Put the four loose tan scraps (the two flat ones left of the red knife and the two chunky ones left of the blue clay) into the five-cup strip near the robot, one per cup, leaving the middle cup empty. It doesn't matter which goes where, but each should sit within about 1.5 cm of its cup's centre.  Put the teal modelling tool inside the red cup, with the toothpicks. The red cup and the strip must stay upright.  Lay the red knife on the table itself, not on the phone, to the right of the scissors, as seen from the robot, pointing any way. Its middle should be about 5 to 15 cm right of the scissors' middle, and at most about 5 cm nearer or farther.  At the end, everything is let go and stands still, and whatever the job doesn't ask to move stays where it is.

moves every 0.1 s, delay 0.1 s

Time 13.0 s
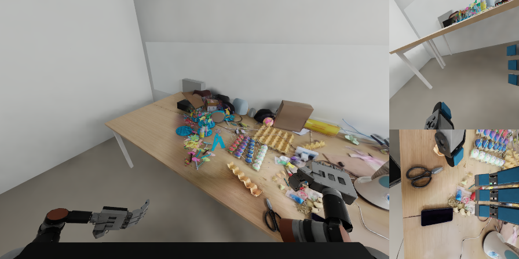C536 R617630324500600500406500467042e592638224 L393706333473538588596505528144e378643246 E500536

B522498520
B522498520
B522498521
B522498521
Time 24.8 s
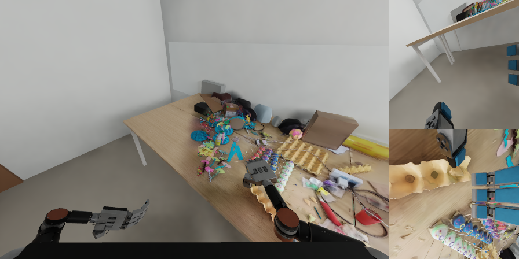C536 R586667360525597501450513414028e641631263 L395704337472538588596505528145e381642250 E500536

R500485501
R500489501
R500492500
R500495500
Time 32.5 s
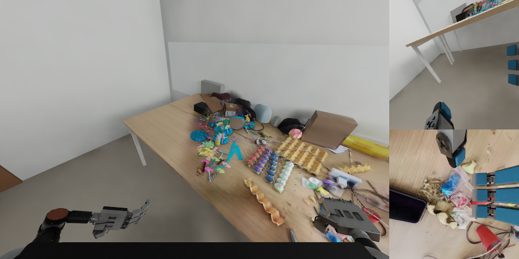C536 R650668304519595475417502444030e661613201 L395704337472538588596505528144e381642250 E500536

R500504488497487501500
R503503491497492500500
R503506497
R500512500e493507497
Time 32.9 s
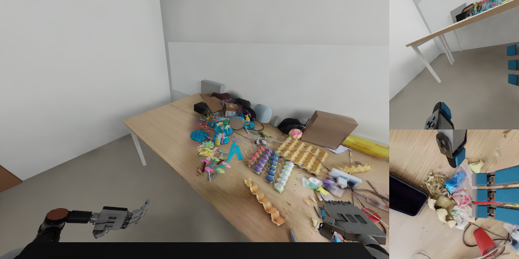C536 R651670301522594475425500434030e667604200 L395704337472538588596505528144e381642250 E500536

R500513500e492508497
R500511500
R500510500
R494506502
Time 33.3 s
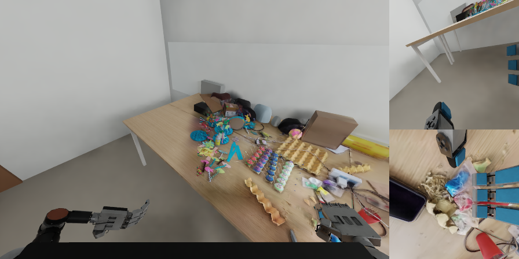C536 R651675301522594475425500434030e665607199 L395704337472538588596505528144e381642250 E500536

R488502503
R492500503
R492500503
R488501503
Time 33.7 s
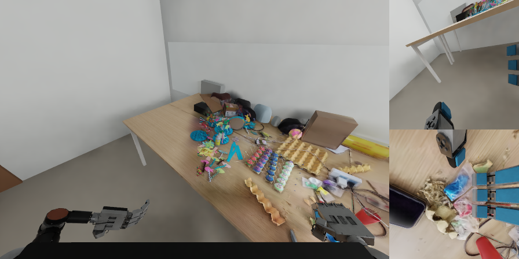C536 R647676302522594475425500434030e663610200 L395704337472538588596505528144e381642250 E500536

R486501504
R489500503
R489500503
R487500504
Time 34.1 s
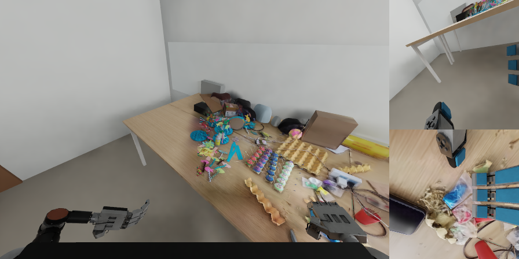C536 R643676303522594475425500434030e659614201 L395704337472538588596505528144e381642250 E500536

R486500505
R487500504
R487500504e485510499
R487499504e484511499
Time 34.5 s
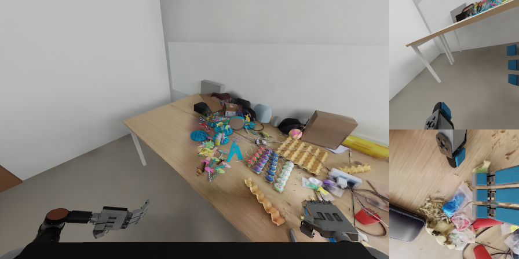C536 R637677305522594475425500434030e655618202 L395704337472538588596505528144e381642250 E500536

R487499504
R489500503
R494500502
hold
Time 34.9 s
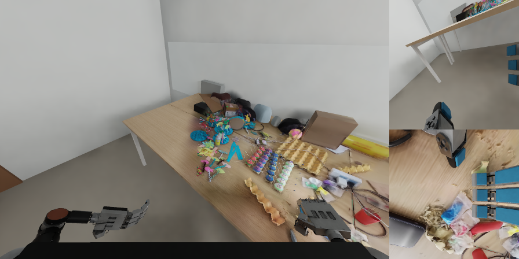C536 R633676306522594475425500434030e650621203 L395704337472538588596505528144e381642250 E500536

R501496499
R503493499
R502490499
R500487500
